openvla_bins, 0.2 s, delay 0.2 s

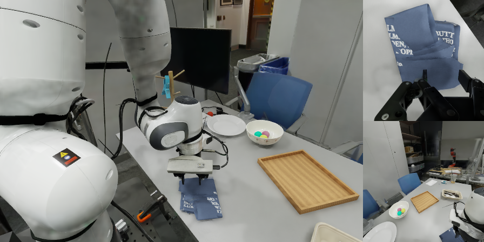R 38 230 733, 7 85 53, -99 0 13, 59. Camera 631, -7 -87 -50

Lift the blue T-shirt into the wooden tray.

132 124 133 129 154 142 172
